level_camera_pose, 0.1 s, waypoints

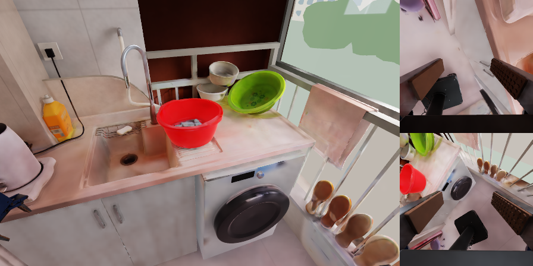R 504 251 231, -1 84 55, 79 35 -51, 75. L -563 564 312, -9 97 22, 17 -20 96, 75. Base. Camera 868, 0 58 81, 100 1 0
R626563308499584555579535449075 L359641328491597522517480596075 B500500500

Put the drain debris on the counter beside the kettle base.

R626563308499583555578535449075 L359641328491597522518480596075 B510499492
